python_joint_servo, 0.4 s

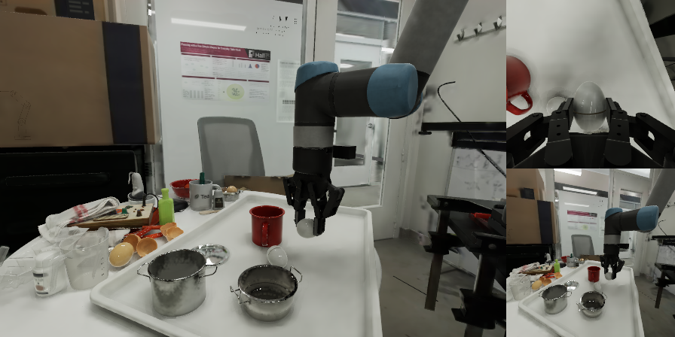R joints -202 -74 144 -161 -90 98, 375 -2 110, 0 1 -100, -87 49 0, 36. Camera 296 481 309, 38 -91 -18, -92 -39 0
arm.servo_j([-3.517, -1.284, 2.518, -2.803, -1.566, 1.705])
arm.gripper.move(0.036)

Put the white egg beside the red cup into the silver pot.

arm.servo_j([-3.422, -1.225, 2.385, -2.730, -1.567, 1.740])
arm.gripper.move(0.000)
